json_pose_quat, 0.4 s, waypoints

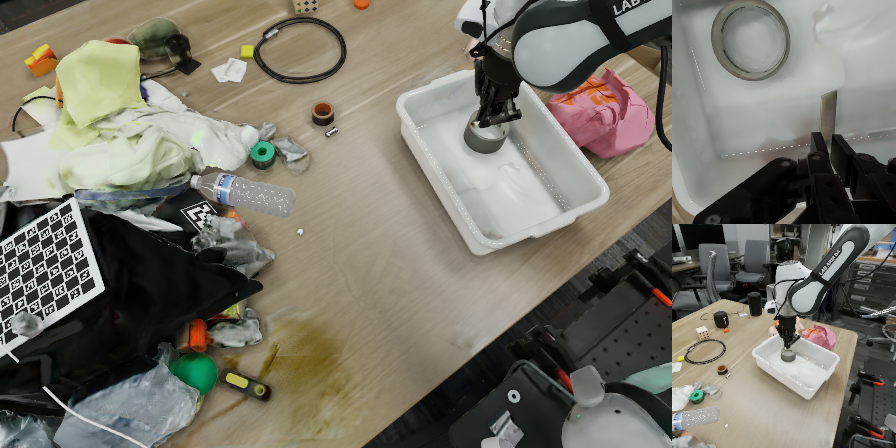R 543 -1 161, -1 -2 -100, -95 31 1, 9. Camera 245 499 794, 38 -25 -89, -55 -84 0
{"arm": {"position": [0.543, -0.001, 0.161], "rotation": [0.011, 0.588, -0.809, 0.003], "gripper": 0.009}}

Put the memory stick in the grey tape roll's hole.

{"arm": {"position": [0.578, -0.065, 0.139], "rotation": [0.000, 0.640, -0.768, -0.002], "gripper": 0.000}}
